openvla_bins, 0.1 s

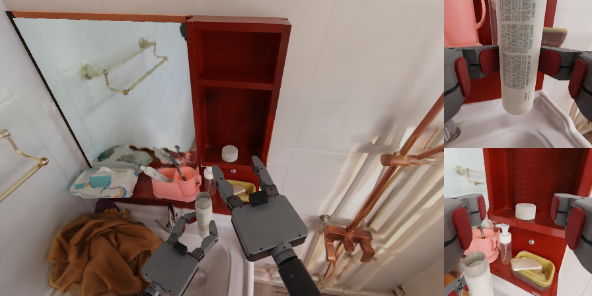R 41 55 640, -31 -60 74, 95 -19 25, 106. L -62 267 805, 48 -54 69, 88 33 -35, 27. Base. Camera 719, 0 -78 -63

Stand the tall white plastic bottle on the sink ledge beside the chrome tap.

127 130 126 128 127 126 254 128 129 130 129 128 127 5 128 128 128
